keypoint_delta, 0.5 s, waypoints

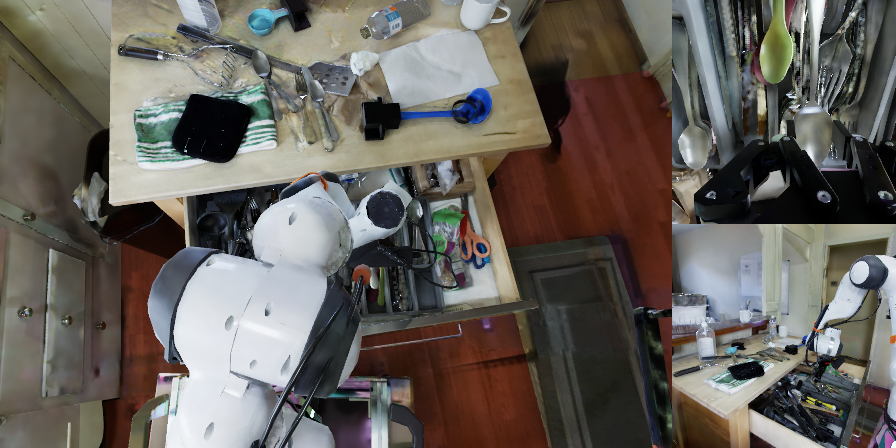R 81 1041 325, -2 98 21, -100 0 -7, 40. Camera 933, 0 95 31, 100 0 0

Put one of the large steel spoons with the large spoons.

R509504518460498502540499507
